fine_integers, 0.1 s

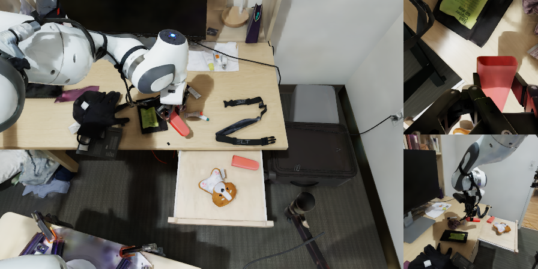R 582 -101 110, -11 7 -99, 87 -48 -13, 41. Camera 136 -326 928, 43 11 -89, 25 -97 0
58163,-10142,11027,-26111,-15313,882,4117

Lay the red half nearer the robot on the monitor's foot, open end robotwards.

60968,-8516,11529,-24184,-18559,-110,203
